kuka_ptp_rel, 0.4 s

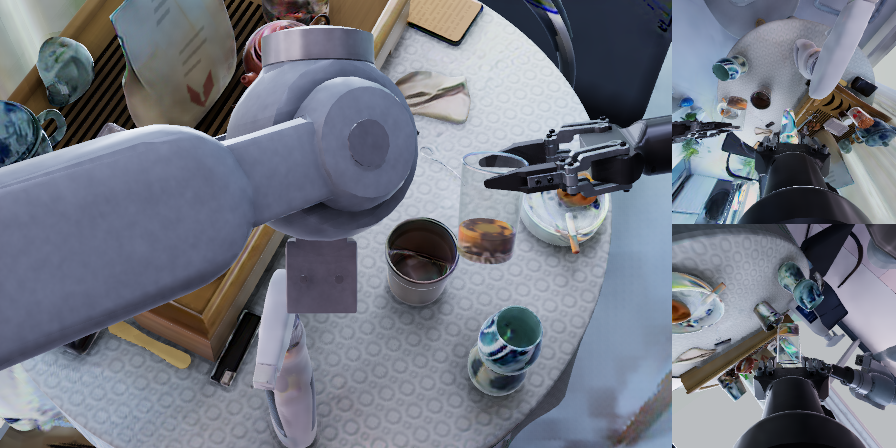R joints -53 32 0 101 -107 23 42, 410 -74 173, 26 95 -19, -70 32 64, 56. L joints -44 -44 81 -126 38 -17 60, 447 72 203, 47 -16 -87, 31 95 0, 41. Camera 73 198 841, 44 -16 -88, -34 -94 1

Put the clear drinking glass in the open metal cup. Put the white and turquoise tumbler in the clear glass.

R: PTP_REL {A1 4.97, A2 2.12, A3 -2.84, A4 -0.35, A5 -12.75, A6 -7.87, A7 5.50}
R: GRIP(15.6)
L: GRIP(0.0)
